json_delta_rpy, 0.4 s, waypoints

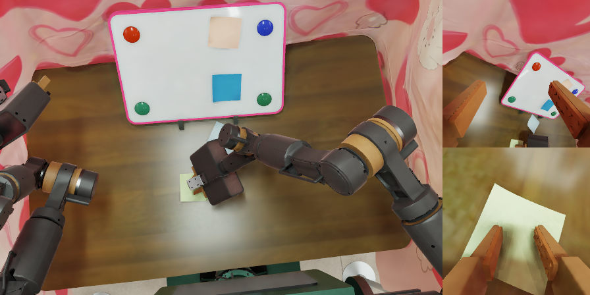R 300 83 17, -18 56 -81, 95 32 1, 26. L 480 346 372, 73 -19 -65, 21 -84 49, 53. Camera 199 24 1132, 17 -2 -98, -11 -99 0

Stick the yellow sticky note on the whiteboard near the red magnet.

{"right": {"position": {"x": -5.9, "y": -7.8, "z": 0.8}, "rotation": {"roll": -0.5, "pitch": 0.0, "yaw": 0.0}}, "left": {"position": {"x": 0.0, "y": -0.1, "z": 0.0}, "grip": 0.72}}
